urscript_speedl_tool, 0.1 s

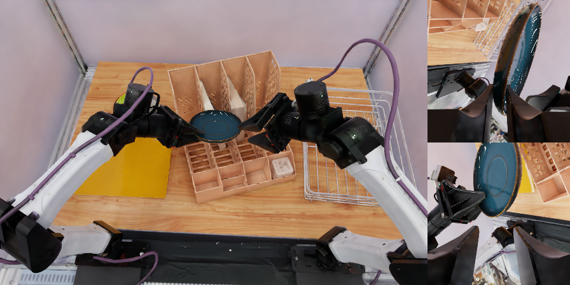R 74 616 409, -60 57 56, 51 81 -28, 43. L -55 677 439, 69 62 38, 40 -76 50, 11. Camera 953, -1 85 52, 100 2 0

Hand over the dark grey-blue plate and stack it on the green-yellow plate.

speedl(in_tool([-0.070, 0.045, 0.151, -0.01, 0.53, -0.87]), a=5) # right
rq_move(129) # right
speedl(in_tool([0.236, -0.015, -0.163, -0.01, 0.63, -0.32]), a=5) # left
rq_move(255) # left
